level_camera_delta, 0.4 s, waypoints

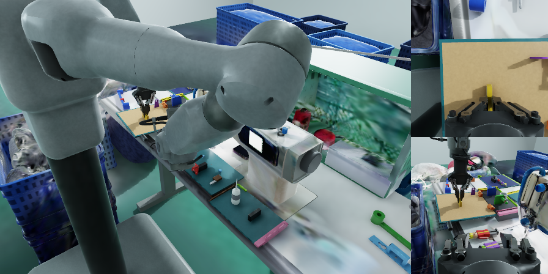R -100 553 821, -15 48 87, 98 -7 21, 58. L -248 664 1096, -5 100 -3, 84 6 54, 9. Camera 711, 0 58 82, 100 0 0

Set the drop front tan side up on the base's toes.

R500501500500500500499 L500508501504500493491
